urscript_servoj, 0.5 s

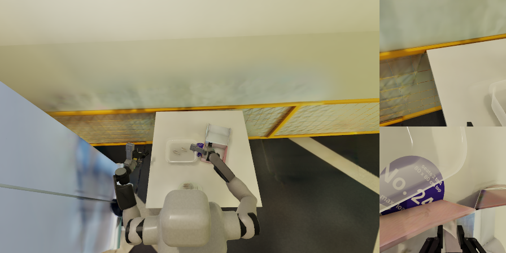R joints 21 24 -36 -101 -61 55 65, 507 -156 62, 60 -6 -80, 75 -32 58, 21. L joints 8 18 -21 -118 1 54 -41, 465 324 153, 80 -22 -56, -25 -97 2, 70. Camera 39 -3 1227, 49 -1 -87, -5 -100 -1
servoj([0.3685, 0.4273, -0.6305, -1.7689, -1.0725, 0.9659, 1.1280]) # right
rq_move(178) # right
servoj([0.1454, 0.3128, -0.3731, -2.0566, 0.0120, 0.9429, -0.7171]) # left
rq_move(0) # left

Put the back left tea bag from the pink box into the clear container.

servoj([0.3470, 0.4378, -0.6465, -1.8023, -1.0859, 0.9924, 1.1436]) # right
rq_move(175) # right
